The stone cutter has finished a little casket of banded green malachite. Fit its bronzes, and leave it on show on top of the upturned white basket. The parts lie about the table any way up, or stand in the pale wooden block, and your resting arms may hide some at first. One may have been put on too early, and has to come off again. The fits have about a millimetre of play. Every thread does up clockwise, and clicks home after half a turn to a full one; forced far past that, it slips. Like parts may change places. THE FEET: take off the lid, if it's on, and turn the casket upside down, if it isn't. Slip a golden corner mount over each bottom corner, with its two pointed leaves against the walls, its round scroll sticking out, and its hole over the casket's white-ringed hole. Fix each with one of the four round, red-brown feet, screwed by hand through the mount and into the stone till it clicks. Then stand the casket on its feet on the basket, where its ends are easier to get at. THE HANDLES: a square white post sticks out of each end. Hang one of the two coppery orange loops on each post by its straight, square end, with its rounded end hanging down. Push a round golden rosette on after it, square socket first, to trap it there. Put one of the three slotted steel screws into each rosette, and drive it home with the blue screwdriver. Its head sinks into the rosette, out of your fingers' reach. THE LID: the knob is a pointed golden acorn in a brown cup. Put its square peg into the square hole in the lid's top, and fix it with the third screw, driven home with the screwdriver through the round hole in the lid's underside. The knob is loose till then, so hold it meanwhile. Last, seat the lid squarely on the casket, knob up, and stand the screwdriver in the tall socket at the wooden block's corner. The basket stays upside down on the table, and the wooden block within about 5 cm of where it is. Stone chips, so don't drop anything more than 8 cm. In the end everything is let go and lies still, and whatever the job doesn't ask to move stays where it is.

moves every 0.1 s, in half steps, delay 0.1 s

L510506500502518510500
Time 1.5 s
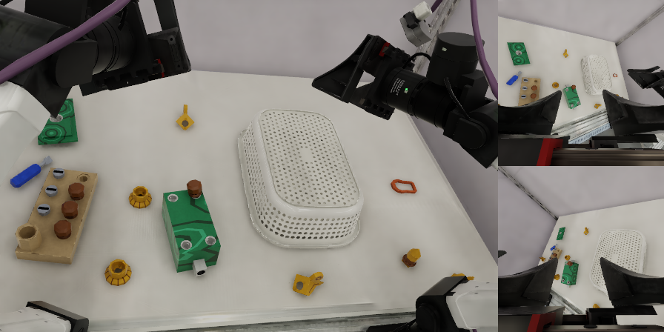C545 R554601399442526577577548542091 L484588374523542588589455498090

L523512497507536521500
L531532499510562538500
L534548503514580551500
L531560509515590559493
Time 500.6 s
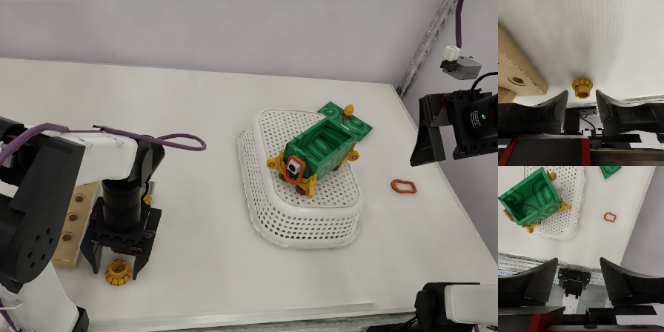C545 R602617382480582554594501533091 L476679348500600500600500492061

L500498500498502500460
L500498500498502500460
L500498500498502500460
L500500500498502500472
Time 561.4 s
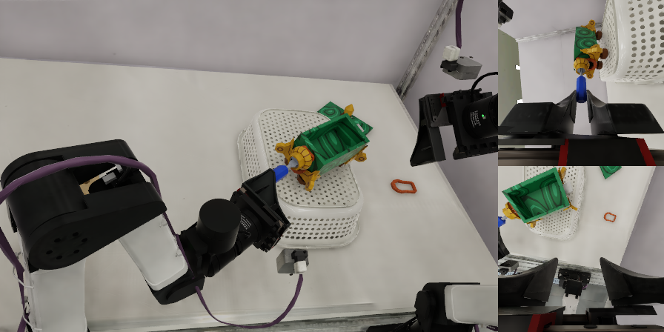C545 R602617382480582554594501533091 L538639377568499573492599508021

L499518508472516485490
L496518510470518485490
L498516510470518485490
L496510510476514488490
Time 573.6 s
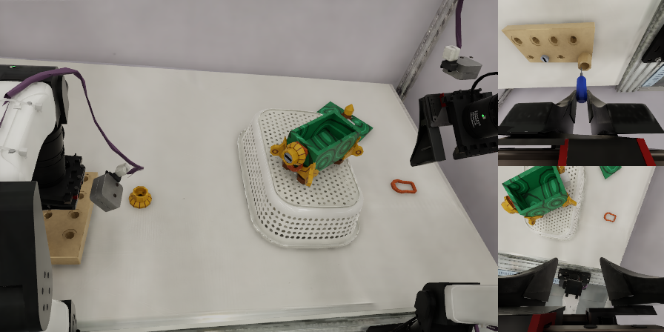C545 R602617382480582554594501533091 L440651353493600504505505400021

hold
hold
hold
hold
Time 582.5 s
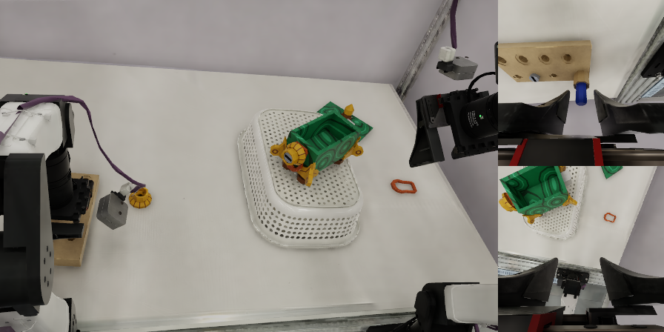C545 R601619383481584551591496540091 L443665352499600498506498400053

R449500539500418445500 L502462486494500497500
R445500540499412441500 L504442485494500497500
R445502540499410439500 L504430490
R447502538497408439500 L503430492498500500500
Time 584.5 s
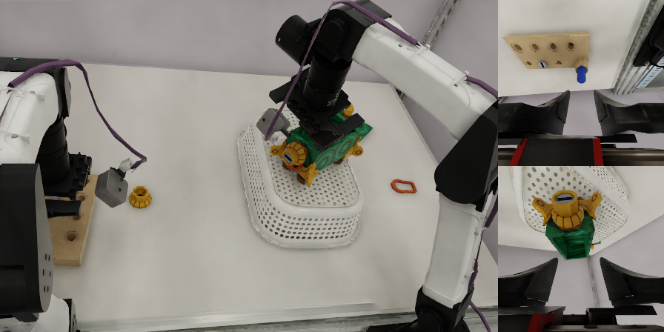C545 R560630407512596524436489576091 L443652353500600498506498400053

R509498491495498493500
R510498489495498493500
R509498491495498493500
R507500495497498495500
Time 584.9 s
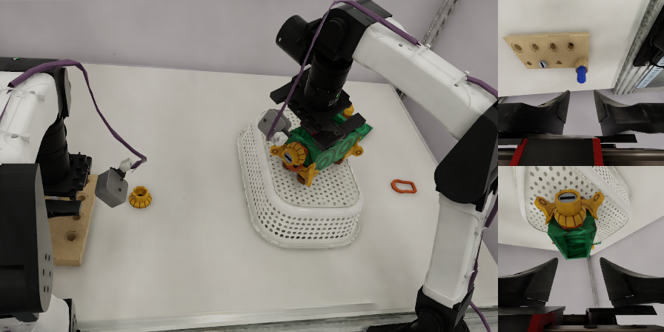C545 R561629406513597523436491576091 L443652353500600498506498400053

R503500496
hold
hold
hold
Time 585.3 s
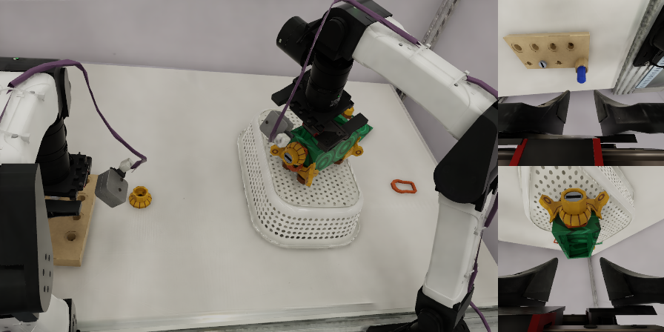C545 R561629406514597521435493576091 L443652353500600498506498400053

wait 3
R499512506496498499500
R501524508492496499500
R502536514494496501500
R501544518497498504500
R504550515
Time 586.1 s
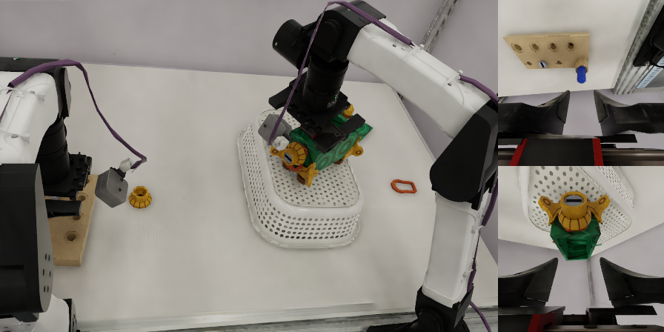C545 R561632407516597520433495574091 L443652353500600498506498400053

R508552513499502504500
R510542512
R511532508501504506500
R514520504499504506500
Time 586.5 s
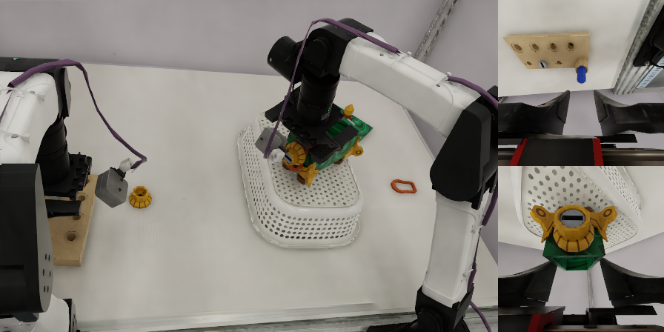C545 R561641408518597518432498574091 L443652353500600498506498400053

R514510500499504506500
R512502498499504506500
R513502496
R511498496
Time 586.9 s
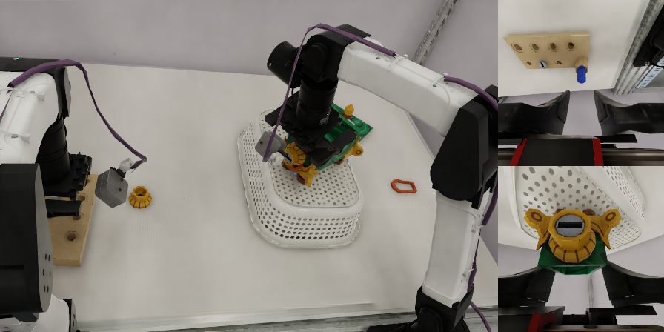C545 R562642408518597518433499574091 L443652353500600498506498400053

R511498496
R511498496
R511498496
R509496497
R504494499
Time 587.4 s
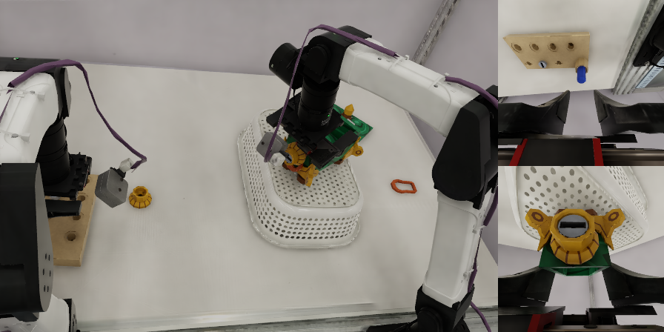C545 R563643408517597517434499575091 L443652353500600498506498400053

R500496500
hold
hold
hold
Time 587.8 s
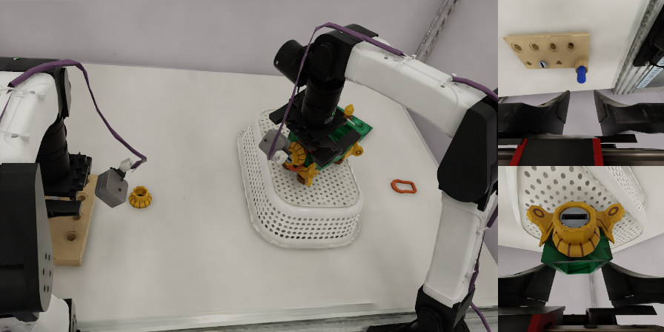C545 R563642408515597518434497575091 L443652353500600498506498400053

hold
hold
hold
R500502500500500498460
R500502500500500498460
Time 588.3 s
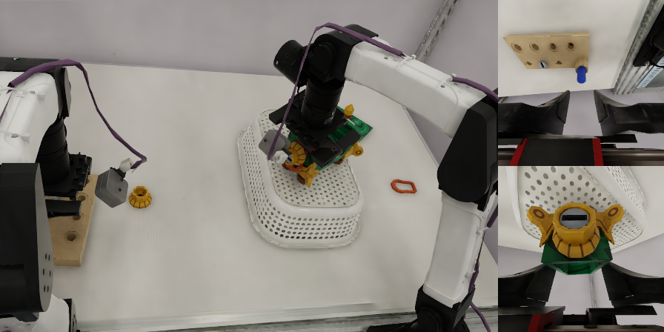C545 R563642408515597518434497575081 L443652353500600498506498400053

R500502500500500498460
R500502500500500498460
R500502500500500498460
R500502500500500498460
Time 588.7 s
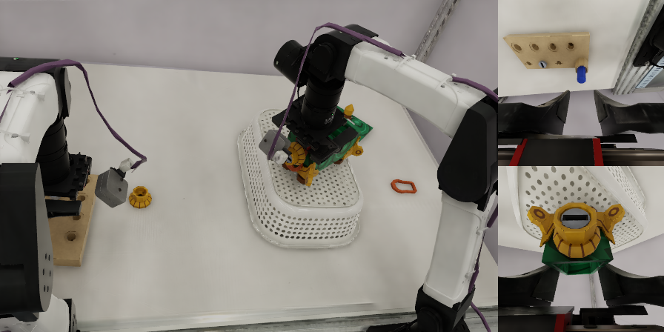C545 R563642408515597518434497575075 L443652353500600498506498400053

R506486489498512500490
R511470479496526501490
R506466475496560514490
R500462474498590524490
R495460477501608531490
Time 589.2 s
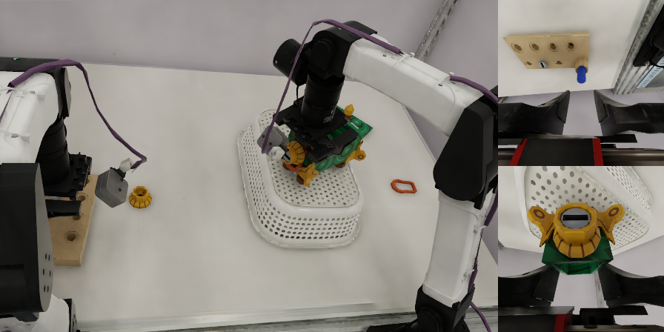C545 R563641405515598512448497585075 L443652353500600498506498400053

R497460483505616533490
R496462485505618533490
R497462483503618533490
R492462485503618535490
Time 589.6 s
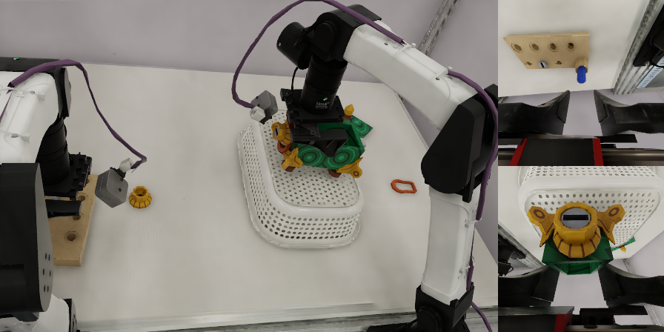C545 R562638404506599509499491600075 L443652353500600498506498400053

R488462486502618537490
R487462490504618537490
R485460492504618537490
R485456492504616537490
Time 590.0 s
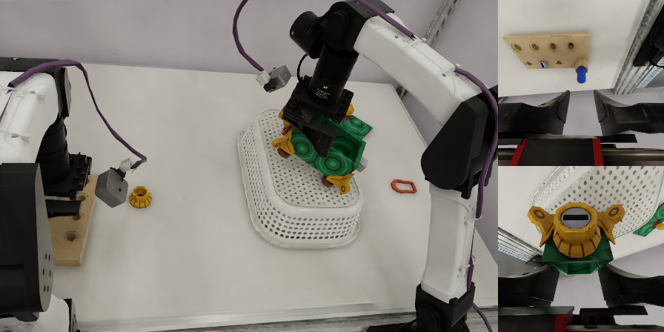C545 R563637402499600506551495586075 L443652353500600498506498400053

R483452493506618537490
R485450490505618535490
R488452484501618531490
R489458480494618527490
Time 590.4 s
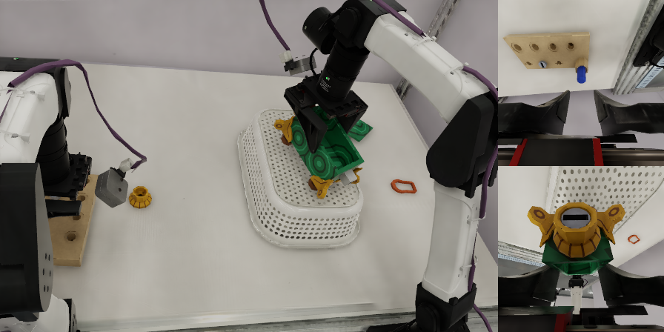C545 R562636402495600507588501548075 L443652353500600498506498400053

R487466480486616524490
R484474483482616522490
R484476483479616521490
R485478481475616520490
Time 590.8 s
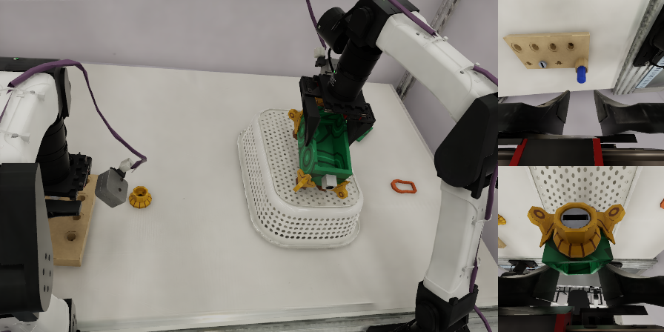C545 R562637401493600504600507496075 L443652353500600498506498400053

R485478481474616522490
R485476481474616522490
R481478481474616522490
R476478488474616524490
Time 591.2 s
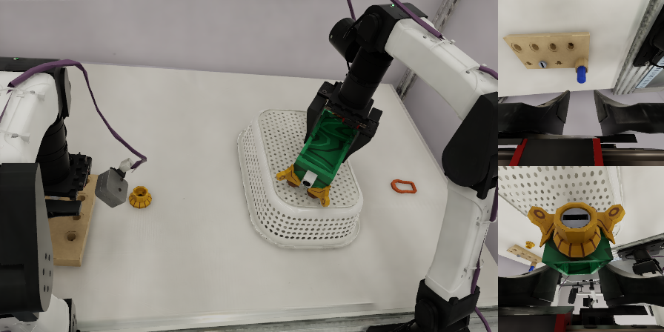C545 R564639398490599495583505445075 L443652353500600498506498400053

R473478494476616525490
R476482498480606525490
R478486501486596522490
R481496503495562519490
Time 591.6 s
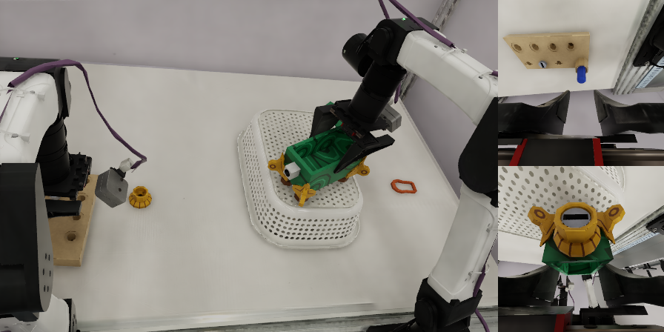C545 R564641395483598489547498412075 L443652353500600498506498400053

R483508505502534514490
R484506510504516511490
R487506508503508509490
R488504510501506506490
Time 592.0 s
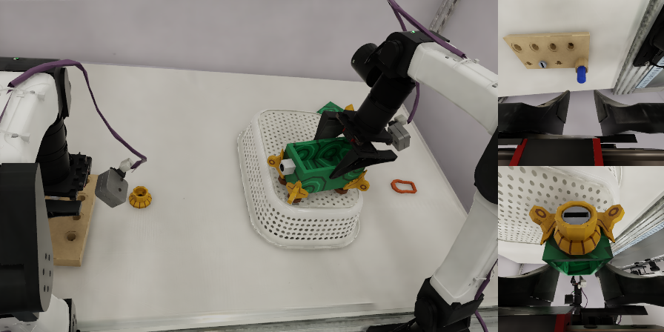C545 R564642393479597490536498407075 L443652353500600498506498400053

R488504510501506506490
R488504510501506504490
R488504510501506504490
R488504510501506504490
R488504510501506504490
R488504510501506504490
R490504511501504504490
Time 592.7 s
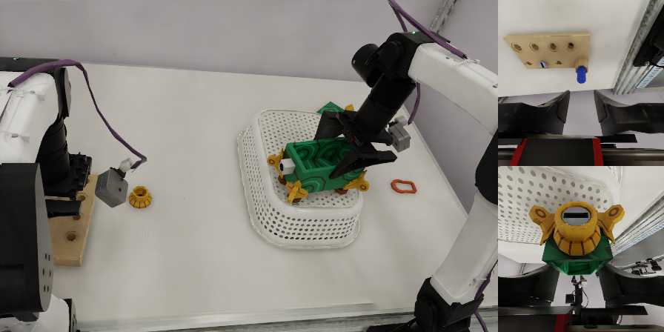C545 R563642393478597490534498406075 L443652353500600498506498400053

R492504511
R492504511
R495504509
R495502509
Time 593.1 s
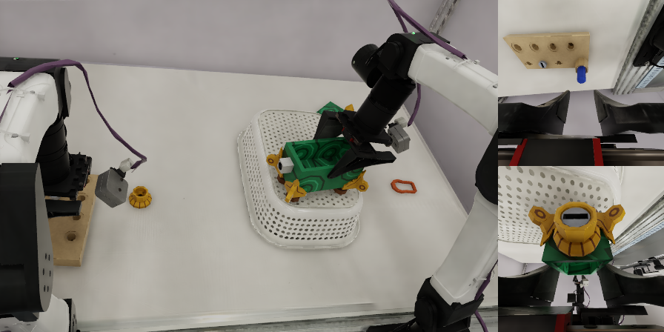C545 R563642393477597490533498405075 L443652353500600498506498400053

R496502510
R497502508
R497502508
R499502508
R499502506
R499502506
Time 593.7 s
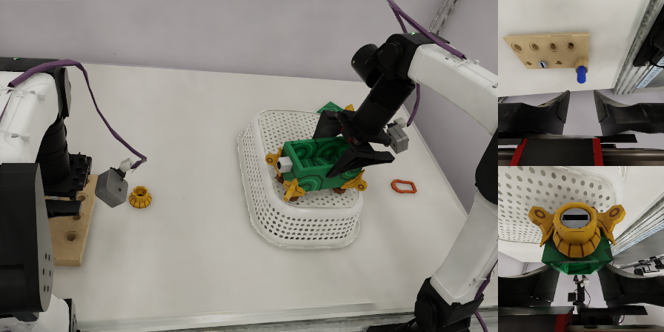C545 R562642394476596490532498405074 L443652353500600498506498400053

R499502506
R501502506
R501502504
R501502504
R501502504
R501502504
R501502504
R501502504
R501502504
R501502504502498498518
R501502504502498498518
R501502504502498498517
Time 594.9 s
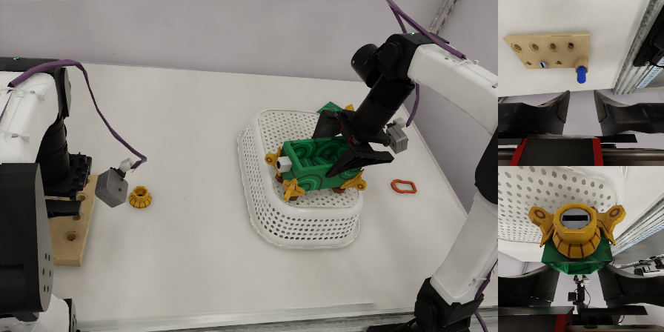C545 R562642395475596491532500405082 L443652353500600498506498400053

R505496491
R508490485
R509490483
R509490483
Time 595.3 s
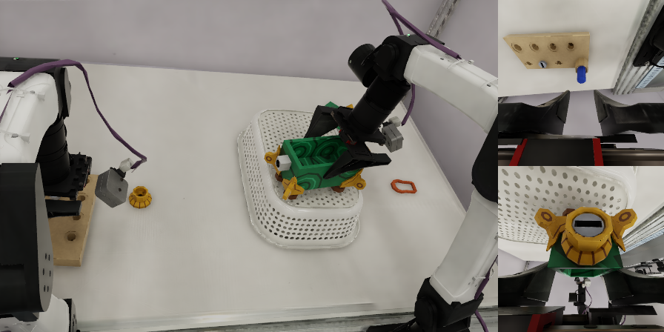C545 R561644397474596492532501405091 L443652353500600498506498400053

R512484478494498497500
R516476472491498495500
R520456473490498496500
R524436475490498496500
R523428483494498499500
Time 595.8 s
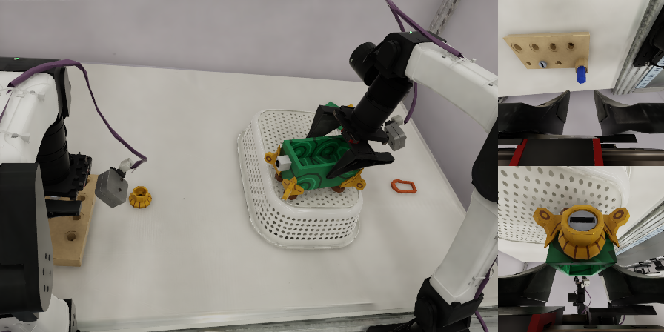C545 R562640396476597492534500406091 L443652353500600498506498400053

R524432488494500499500
R524454490494500497500
R519470493494496497500
R526488490501482492500
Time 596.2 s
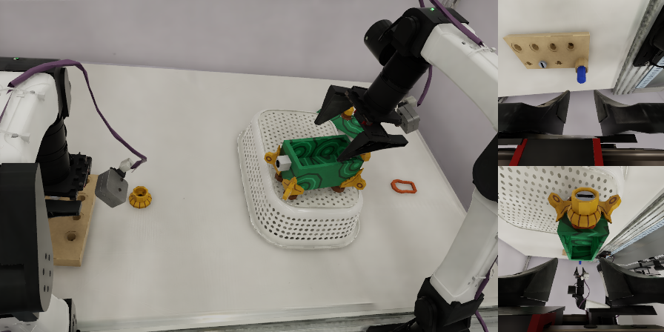C545 R564630397475597495534504406091 L443652353500600498506498400053

R534496489510468487500
R557494483525442480500
R576486479539422474500
R587474473547408471500
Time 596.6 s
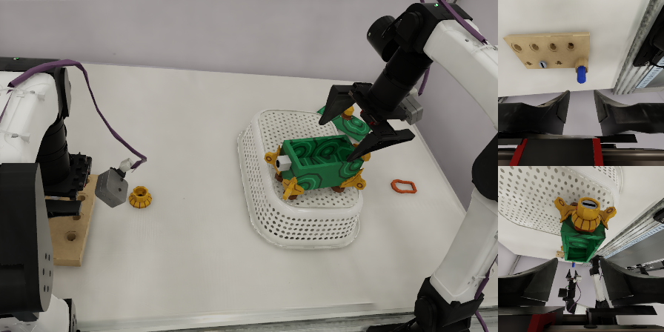C545 R568630396482598499553509416091 L443652353500600498506498400053

R594468470553402470500
R591468472556400468500
R589472475556398468500
R586474479556396468500
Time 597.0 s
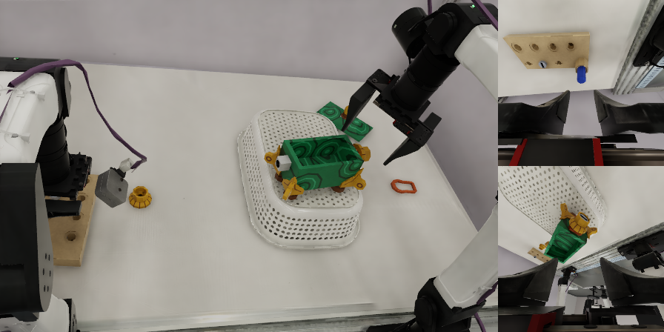C545 R580624391489598519586519452091 L443652353500600498506498400053

R582474482558396469500
R578474482558396469500
R573474483560396469500
R565476484553408474500
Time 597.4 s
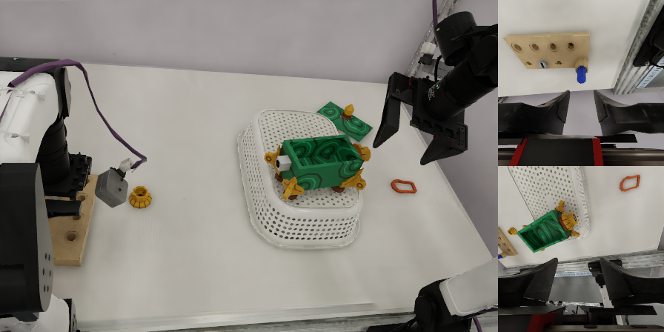C545 R591620386488592538599515495091 L443652353500600498506498400053

R557480487546420477500
R535486493533440485500
R520494499524456490500
R511510518514456490500
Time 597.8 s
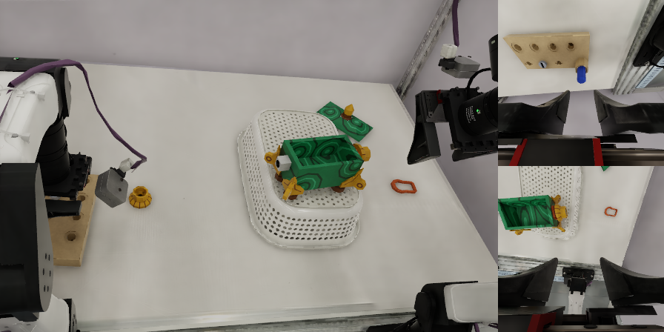C545 R602616381483584552595500530091 L443652353500600498506498400053

R509522534506454487500
R523552562499436478495
R533578586493418469495
R547602600486408461492
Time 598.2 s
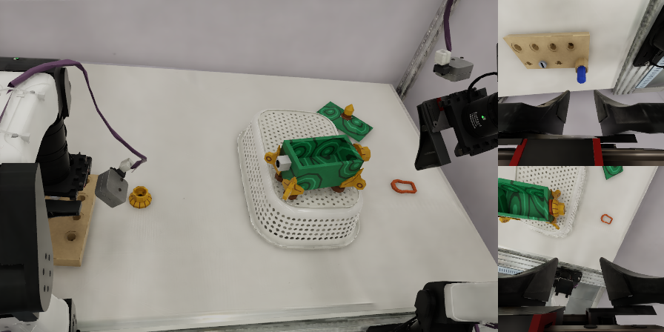C545 R606621386481586547586491551087 L443652353500600498506498400053

R552614607482402459495
R554616608482400459492
R559610602484400461495
R563604603482400459492
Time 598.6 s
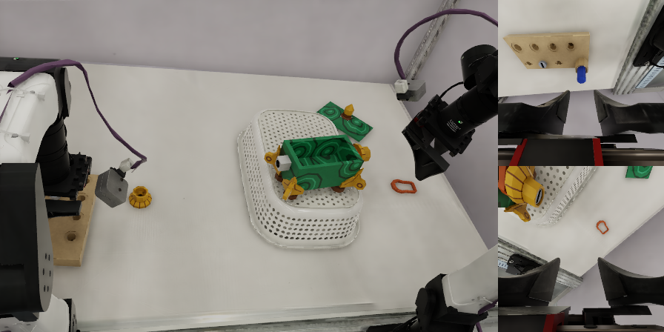C545 R614642400482596522553491584078 L443652353500600498506498400053

R568598610482400459495
R567594614486406459492
R564594609486410461495
R550588585488434472495
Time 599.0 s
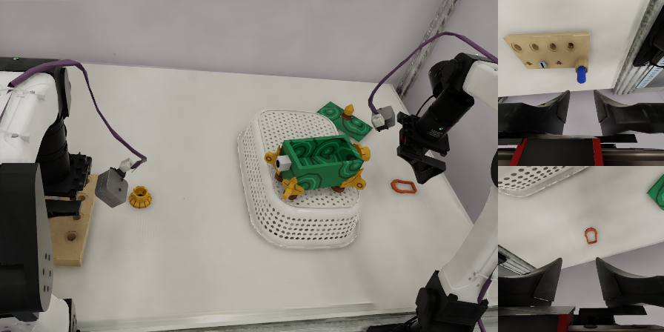C545 R623659416494600504510497599070 L443652353500600498506498400053

R534580566493456483500
R517560533495478493500
R507542509496490499500
R502520500
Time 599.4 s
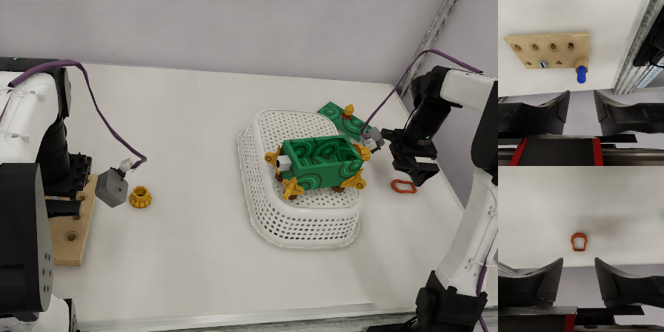C545 R627671423501600499492501600069 L443652353500600498506498400053

R501514494
R500514488493500503500
R500514486493500503500
R498514486493500503500
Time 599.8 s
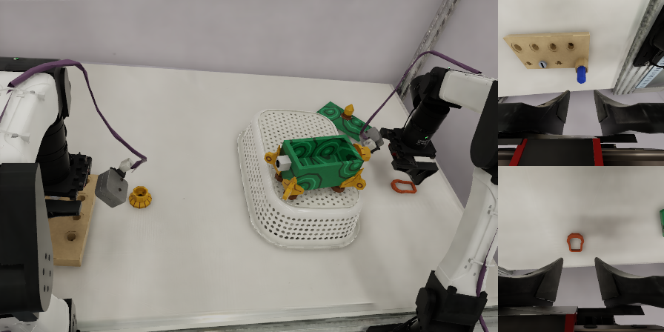C545 R627671424501600501492499600069 L443652353500600498506498400053

R498514486493500503500
R500514486493500503500
R500512488494500501500
R499510492
R499506494
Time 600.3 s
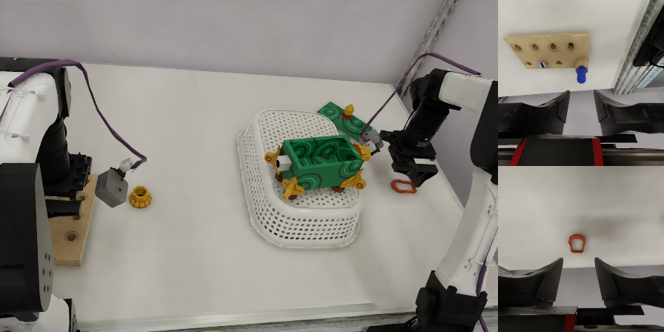C545 R627672423501600499491501600069 L443652353500600498506498400053

R499502496
R499500496
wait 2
R506508503504504503500
R513516508506506503500
R515528508506506503500
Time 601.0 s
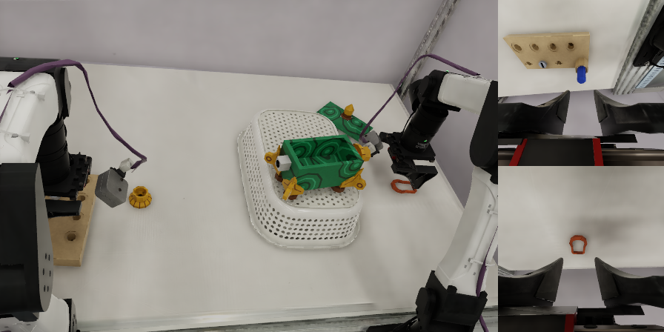C545 R628673421500600498492502600069 L443652353500600498506498400053

R514534512508506503500
R506538511506504503500
R500538510
R498526510504500501500
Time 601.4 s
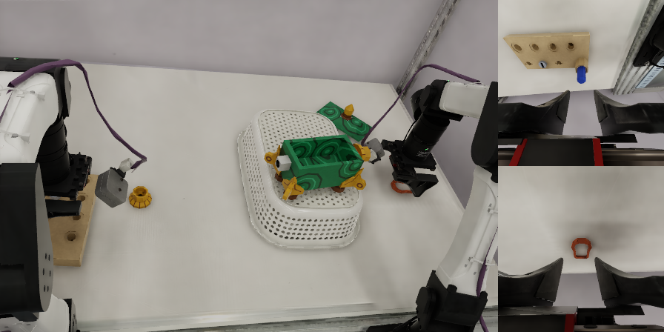C545 R630679420499600497495503600069 L443652353500600498506498400053

R496518510
R496508510
R496504510
R496500512
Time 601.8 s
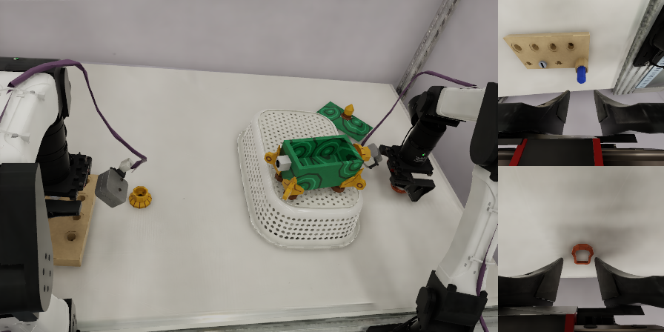C545 R630681420499600497495503600069 L443652353500600498506498400053

R498498512
R496498512
R496498512
R497500508
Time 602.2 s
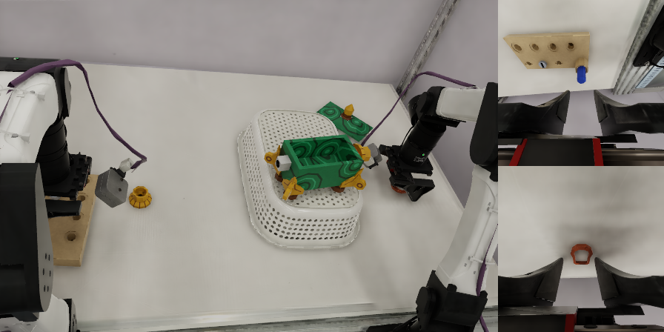C545 R630681421500600498495502600068 L443652353500600498506498400053

R497500504
hold
hold
hold
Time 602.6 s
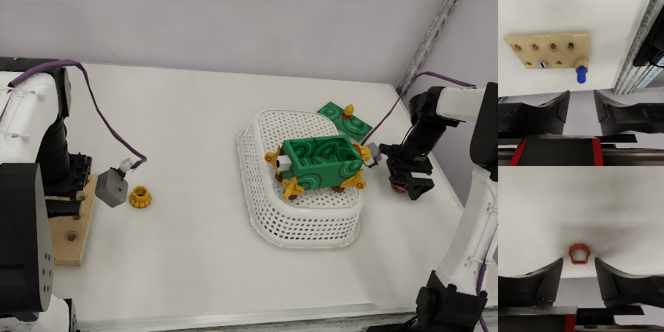C545 R630681422500600499495501600068 L443652353500600498506498400053

hold
R500500498498500502460
R500500498498500502460
R500500498498500500460
R500498500498500500467
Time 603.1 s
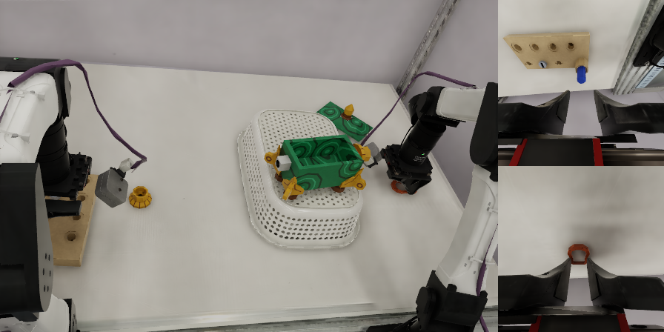C545 R630681422499600499495501600034 L443652353500600498506498400053

R500498500498500500467
R502498500498500500467
L504496499503486494500
L509490497505470491500
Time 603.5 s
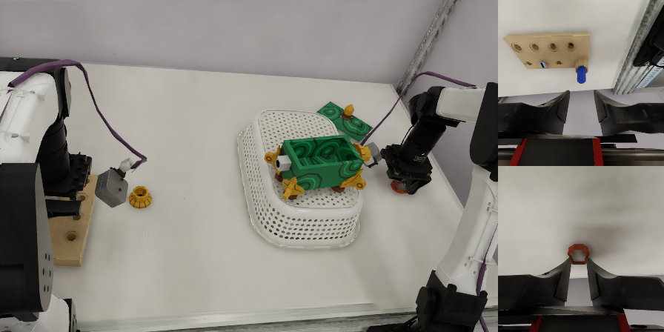C545 R630681422499600499495501600034 L443652353500600498507498400053

R499486492496500499490 L509474497515444484500
R499474482492500501490 L508456501521422479500
R499436480494500499490 L501436506530406476500
R500400484 L499424508534398475500
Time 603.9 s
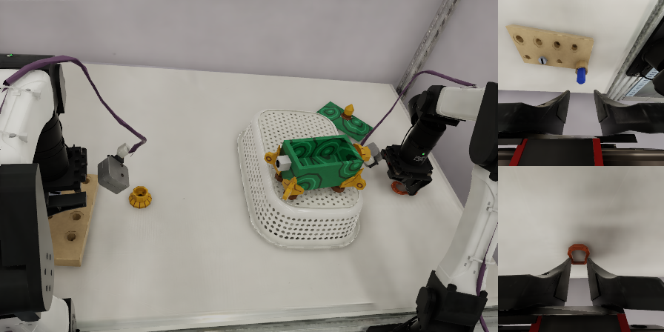C545 R630680420499600495495505600034 L444649354506600506534504406053

R502354490510500498490 L499424504534396475500
R501316492521502495490 L500426500533396473500
R502292490529502494490 L500426500533396473500
R502286490530502492490 L498424502533394471500
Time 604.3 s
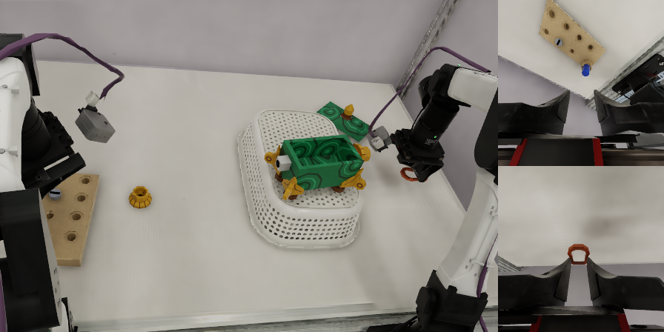C545 R629664420499600499495501600034 L442640354509597523570511429053

R497302483527504494490 L495422503535394473500
R491322478523506494490 L493422505537394473500
R465356462521508497490 L491424507539396474500
R441378452518508499490 L488422510540398476500
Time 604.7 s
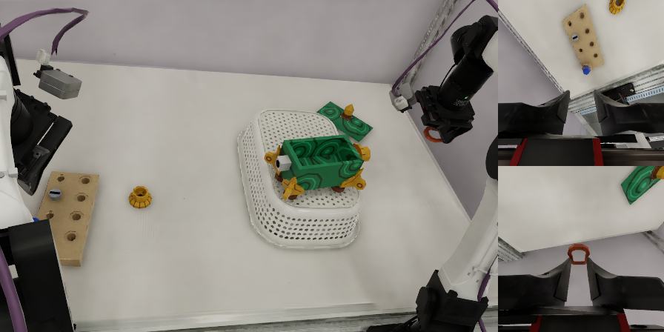C545 R629633421501599515496485599034 L441630354502591540597508477053

R399416432514508504490 L486424514539410482500
R375438420511508508490 L483428516536422487500
R361460407506510511490 L481442515529444494500
R358480399500510512490 L480454513522462499500
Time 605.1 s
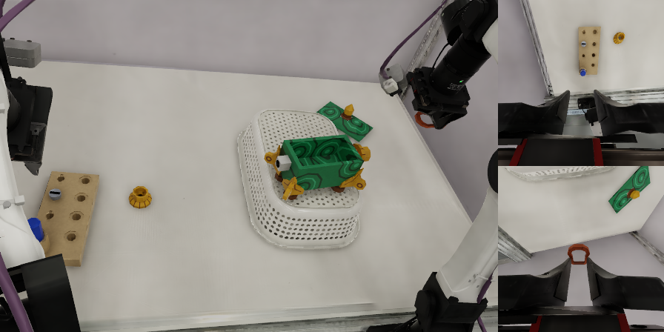C545 R610623412497598519494481598034 L441622354494586550599499514053

R360490399498512514490 L482464513518476503500
R360494401498514514490 L482470513515484506500
R360494401498514514490 L482472513515488506500
R359492403500514514490 L482474513515492508500
